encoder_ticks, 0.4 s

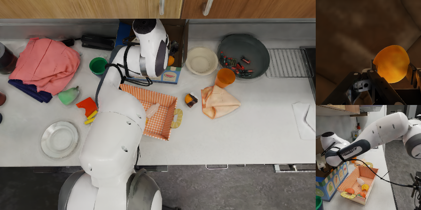R joints 17 69 -18 -46 4 130 133, 864 78 62, 30 -18 -94, 78 -51 35, 46. Camera 416 -4 795, 29 9 -95, 30 -96 1
2237,2831,1840,1520,2094,3523,3561,46

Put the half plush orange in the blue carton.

2239,2822,1840,1501,2094,3528,3561,5
